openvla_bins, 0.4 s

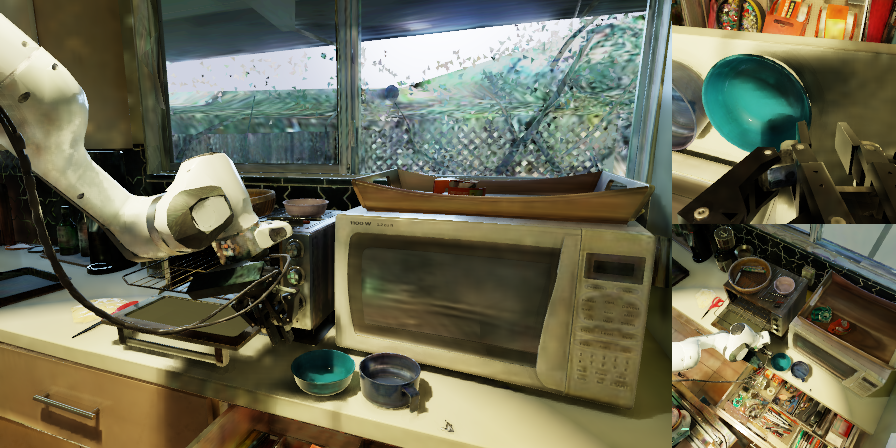R -99 205 754, 33 91 26, -89 21 41, 26. Camera 436, -1 -98 -19

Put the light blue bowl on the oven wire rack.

137 145 133 128 128 128 76
